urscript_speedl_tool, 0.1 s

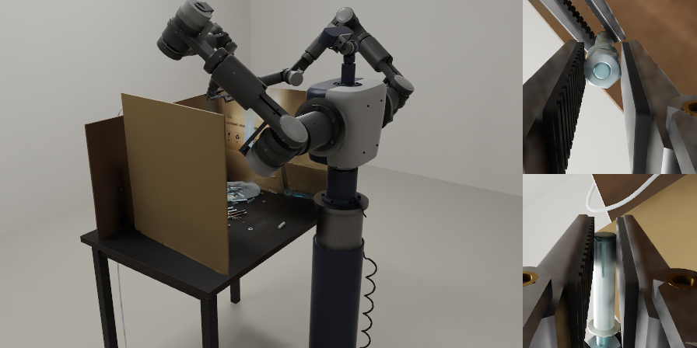R -200 391 1952, -91 20 -35, 35 83 -43, 10. L -190 356 1893, -27 53 80, -23 77 -59, 16. Camera 870, 0 34 94, 100 0 0

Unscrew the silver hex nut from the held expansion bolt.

speedl(in_tool([0.000, 0.000, 0.000, 0.00, 0.00, 0.00]), a=5) # right
rq_move(255) # right
speedl(in_tool([0.002, -0.004, -0.002, 0.02, -0.01, -1.94]), a=5) # left
rq_move(216) # left
